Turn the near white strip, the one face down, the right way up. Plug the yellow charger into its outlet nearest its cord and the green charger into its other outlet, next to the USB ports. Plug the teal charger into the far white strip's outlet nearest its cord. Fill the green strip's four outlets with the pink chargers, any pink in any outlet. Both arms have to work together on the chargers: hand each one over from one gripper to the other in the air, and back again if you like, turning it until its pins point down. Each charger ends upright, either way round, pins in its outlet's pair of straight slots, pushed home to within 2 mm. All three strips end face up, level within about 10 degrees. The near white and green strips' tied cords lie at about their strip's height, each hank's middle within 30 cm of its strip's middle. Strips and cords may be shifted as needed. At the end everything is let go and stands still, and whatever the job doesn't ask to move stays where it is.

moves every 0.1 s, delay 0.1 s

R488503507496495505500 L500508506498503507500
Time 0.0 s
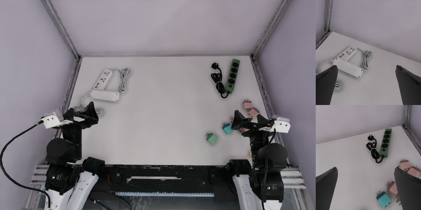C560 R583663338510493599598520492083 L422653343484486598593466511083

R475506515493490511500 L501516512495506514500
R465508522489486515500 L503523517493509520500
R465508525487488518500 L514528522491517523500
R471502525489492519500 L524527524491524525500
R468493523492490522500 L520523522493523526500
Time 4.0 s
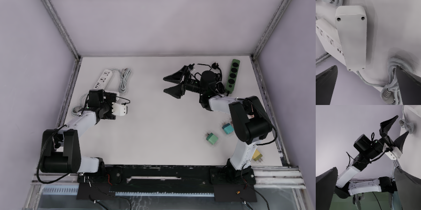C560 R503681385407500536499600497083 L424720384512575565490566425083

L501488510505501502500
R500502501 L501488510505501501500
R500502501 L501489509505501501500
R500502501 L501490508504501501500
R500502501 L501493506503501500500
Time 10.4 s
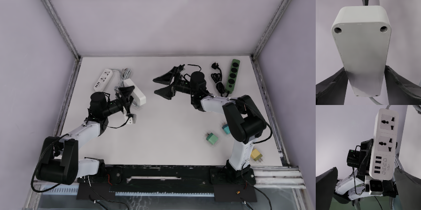C560 R491681383406500534499600498083 L469689380585513550494599484049

R500501503 L517479489512506496490
R500501502 L515482490511506496490
L512485492509504497490
L510487492508503497490
L509487492508503498490
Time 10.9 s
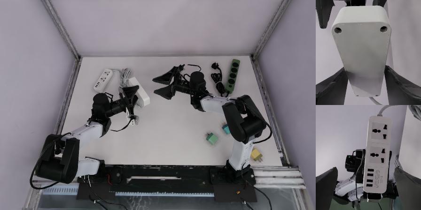C560 R491681384406500535499600498083 L474685378589506545498600490049

L509487493508503498490
L508488494507502498490
L506489494507502498490
L504490495506501498490
L501490497506500499490
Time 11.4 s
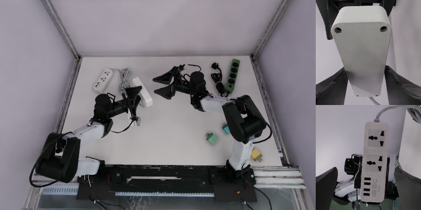C560 R491681384407500536499600497083 L478684376591504541499600493049

L500492497505500499490
L500493497505500499490
L500492497505500499490
L500493497505500499490
L500495498504500500490
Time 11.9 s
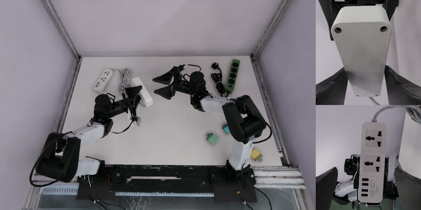C560 R491681384407500536499600497083 L478683376591502541500600495049

L500496498
L500497499
L499497500
L499498500
L499498500
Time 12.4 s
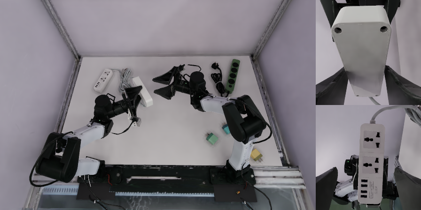C560 R491681384407500536499600497083 L478682375591501541500600497049

L499498500
L499498500
L499498500
hold
hold
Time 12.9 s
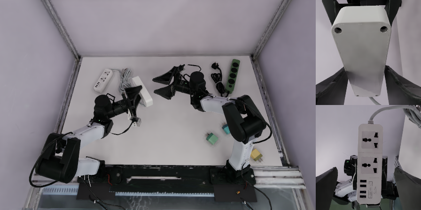C560 R491681384407500536499600498083 L478681375591501541500600498049

hold
hold
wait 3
R488501501499499499500
R477503503497498499500
R467503503497498499500
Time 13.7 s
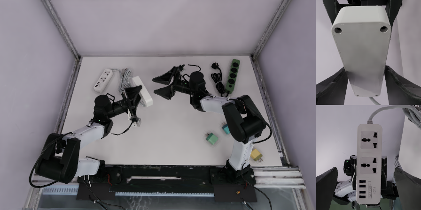C560 R490681384406501535500600497083 L478681375591501541500600499049

R466503504497498500500
R478502505
R483500506
R486498507498502500500
R485497506
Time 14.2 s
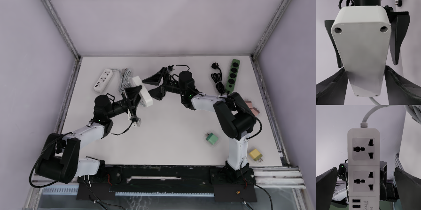C560 R479683383405502531501600496083 L478681375591501541500600499049

R487497504
R490498503
R492499503498501501500
R491497504
R490496503
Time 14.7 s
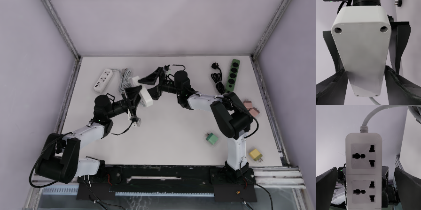C560 R475683383405503530501600495083 L478681375591501541500600499049

R490496502
R492495502
R496496503
R498497504
R500497505498501501460
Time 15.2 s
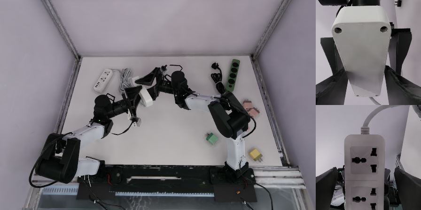C560 R472683383405502530501600496083 L478682375591501541500600498049

R500497505498501501460
R500497504498501501460
R500498504498501501460
R500498503499501501460
R500498503499501500460 L500498500
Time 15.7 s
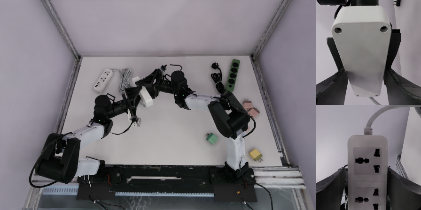C560 R471683383405502530501600496057 L478682375591501541500600497049

R501498503 L501498499
R501498502 L501498499
R501498502 L501498499
R501498502 L501498499
R501498502 L501498499
R501498502 L501498499
R501498502 L501498499
R501498502 L501498499
R501498502 L501498499
R500498501 L500498499
hold
L501498499
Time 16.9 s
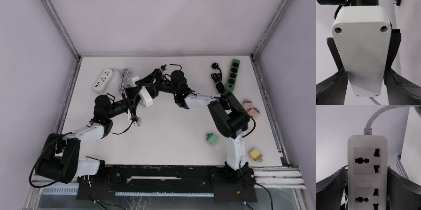C560 R471683383405502530501600495057 L478682376591501542500600497049

L501499499
hold
hold
hold
L501499499
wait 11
R501499500500500501514
R501499500500500501512
R500499500500500501511
